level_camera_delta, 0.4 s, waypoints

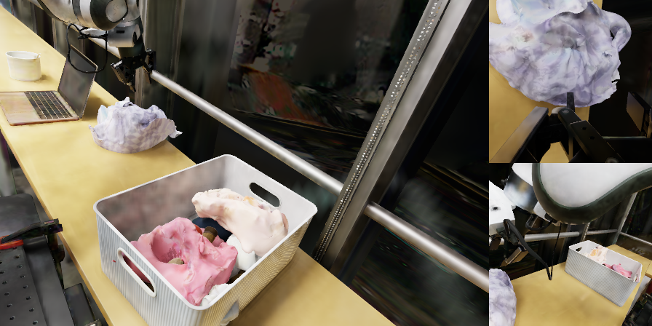R -272 313 953, 16 93 34, 59 -37 72, 57. Camera 538, 11 48 87, 98 -22 0

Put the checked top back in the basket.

R500608502498503498501
